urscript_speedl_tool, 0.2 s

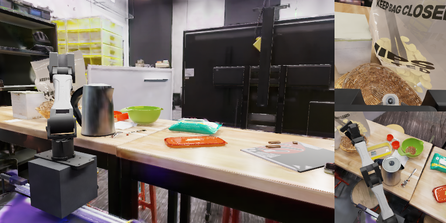R -601 107 1319, -52 43 74, 73 -22 64, 29. Camera 252, 0 14 99, 100 -2 0

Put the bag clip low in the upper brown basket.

speedl(in_tool([-0.068, -0.020, 0.065, 0.01, -0.08, -0.01]), a=5)
rq_move(175)
